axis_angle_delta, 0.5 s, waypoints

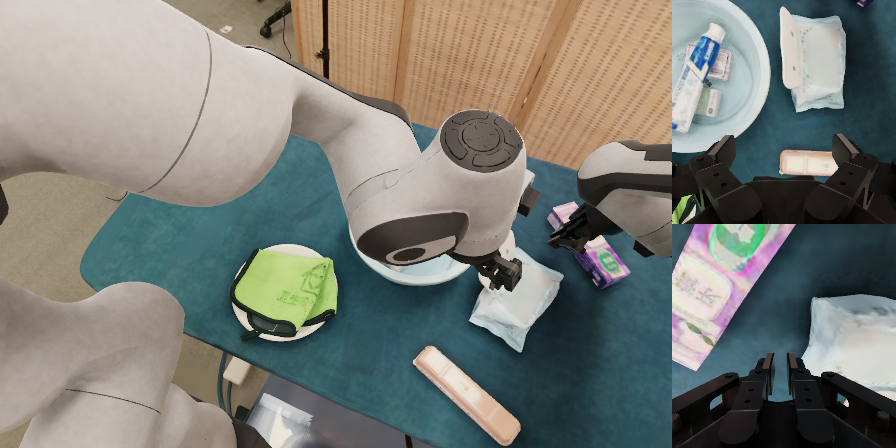R 605 -208 74, 5 31 -95, -99 13 0, 13. L 380 -50 220, 21 -14 -97, -28 -96 8, 85. Camera 6 -4 823, 50 23 -83, 41 -91 0

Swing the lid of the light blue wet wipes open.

right position: -5.7 -4.9 10.8; rotation: 0.92 -0.01 -0.38 3.3; gripper: 7.9
left position: -0.1 0.0 0.0; rotation: -0.35 0.93 -0.08 0.3
